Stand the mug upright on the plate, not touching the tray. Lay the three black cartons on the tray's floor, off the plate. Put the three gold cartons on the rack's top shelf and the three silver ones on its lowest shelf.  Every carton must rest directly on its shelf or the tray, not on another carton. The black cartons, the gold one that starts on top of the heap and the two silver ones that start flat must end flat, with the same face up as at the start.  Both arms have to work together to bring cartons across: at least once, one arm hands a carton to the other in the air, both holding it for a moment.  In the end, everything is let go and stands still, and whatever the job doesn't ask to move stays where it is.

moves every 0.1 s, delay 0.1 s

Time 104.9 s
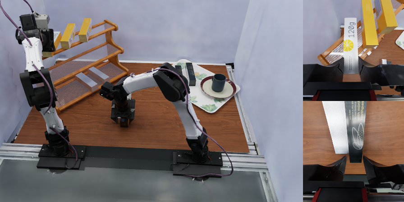C542 R468745480499592538600502497060 L381670528499550587600500502039

R504510497 L496506505
R501504499 L497505503
L497505501
L497504500
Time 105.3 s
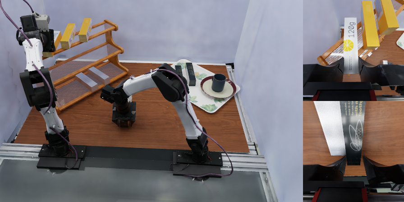C542 R469748479501593538600500498060 L380671530498548588600501502039

L498504500
L498504499
L498504499
L498504499
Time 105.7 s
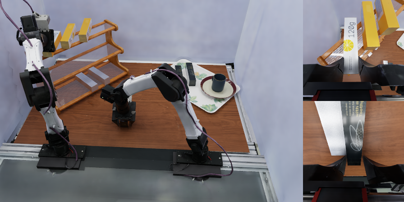C542 R469748479501593538600500498060 L380671530498548588600501502039

L498503499
L499503499
L499503498
L499503498
L499503498
L499503498
L499503499
L499503499
L499503499
L500503499
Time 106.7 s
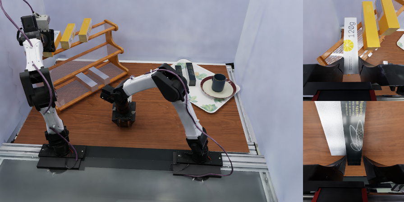C542 R469748479501593538600500498060 L380671530497548588600501502039

L500502499
L500502499
L500503499
L500502499
L500502499
L500502499
L500502499
L500502499
R499499500499500500460 L500502499499500499528
R499499500500500500460 L500502499499500499528
R499499500500500500460 L500502499499500499527
R498499501500500500463 L501499501
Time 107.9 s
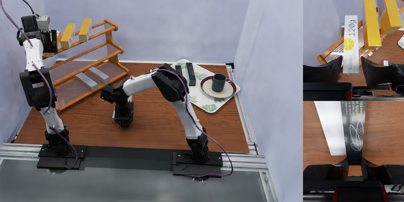C542 R469748479501593537600500498037 L380673529496551586600501504066

R498499501500500500464 L501496503
R498499501500500501464 L501496504
R498499501 L501496504
L501496504
